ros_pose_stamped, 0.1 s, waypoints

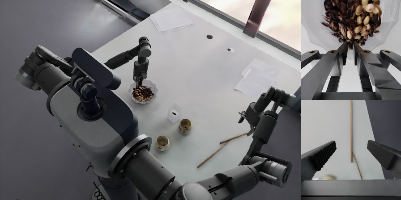R 628 -340 88, 0 1 -100, -41 -91 -1, 74. L 465 306 49, -13 4 -99, -97 21 13, 13. Camera -158 -403 1240, 41 40 -82, 70 -71 0
right_pose: {position: {x: 0.6285, y: -0.3395, z: 0.0880}, orientation: {x: -0.977, y: 0.211, z: -0.001, w: 0.005}}
right_gripper: {position: 0.0737}
left_pose: {position: {x: 0.4646, y: 0.3057, z: 0.0487}, orientation: {x: 0.626, y: -0.777, z: -0.054, w: 0.037}}
left_gripper: {position: 0.0126}

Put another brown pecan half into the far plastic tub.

right_pose: {position: {x: 0.6281, y: -0.3385, z: 0.0880}, orientation: {x: -0.978, y: 0.209, z: -0.002, w: 0.006}}
right_gripper: {position: 0.0748}
left_pose: {position: {x: 0.4680, y: 0.2948, z: 0.0854}, orientation: {x: 0.626, y: -0.777, z: -0.050, w: 0.036}}
left_gripper: {position: 0.0108}
